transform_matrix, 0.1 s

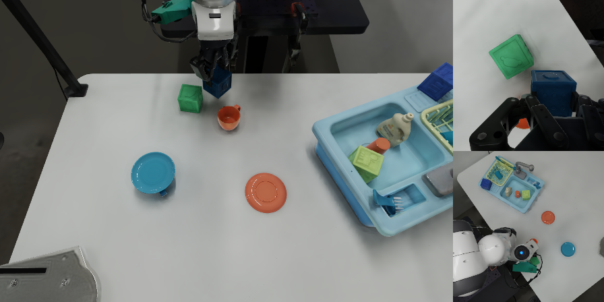R 357 -160 89, 2 -2 -100, -75 66 -3, 46. Camera 813 -144 558, -46 1 -89, 3 100 0
matrix: -0.665 -0.746 0.020 0.357 -0.747 0.665 -0.017 -0.160 -0.001 -0.026 -1.000 0.089; gripper: 0.046

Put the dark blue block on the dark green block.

matrix: -0.836 -0.549 -0.002 0.353 -0.549 0.836 -0.004 -0.166 0.003 -0.002 -1.000 0.109; gripper: 0.006
